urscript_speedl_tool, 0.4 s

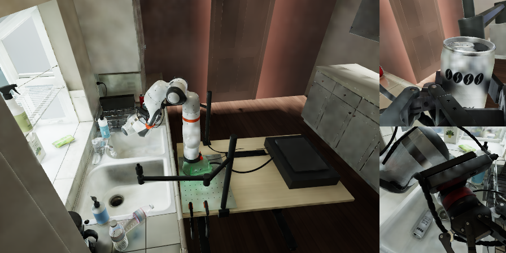R -254 937 1474, 57 6 82, 79 24 -57, 57. Camera 1090, 0 59 81, 100 0 0

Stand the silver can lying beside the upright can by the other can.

speedl(in_tool([0.008, -0.073, 0.094, 0.27, 0.15, -0.25]), a=5)
rq_move(91)
